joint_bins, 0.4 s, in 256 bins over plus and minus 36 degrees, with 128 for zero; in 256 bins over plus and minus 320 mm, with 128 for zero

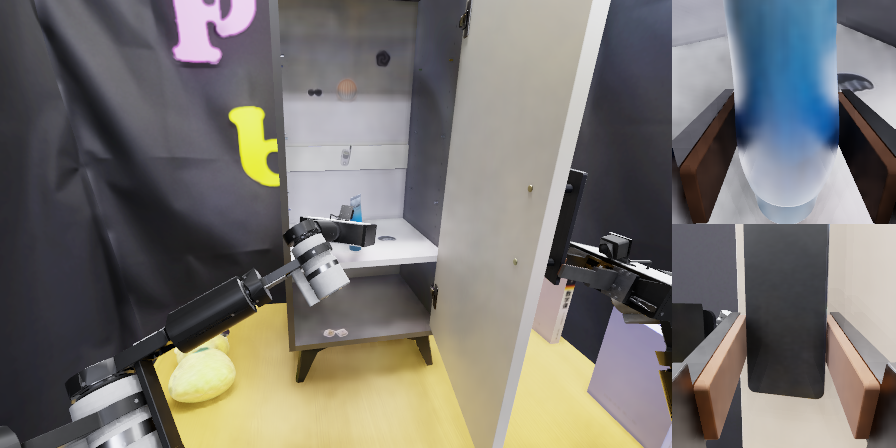R joints 147 -70 -89 -84 129 88 -37, 483 -278 472, -21 94 26, 98 21 0, 30. L joints -155 -112 146 -63 6 61 -50, 851 -49 385, 88 -36 -30, -38 -93 0, 36. Torso joints 498. Base. Camera 118 1 655, 94 0 -33, 0 -100 0

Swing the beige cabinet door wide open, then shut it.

128 128 128 128 128 128 128 64 129 128 128 128 129 128 128 88 128 128 128 128
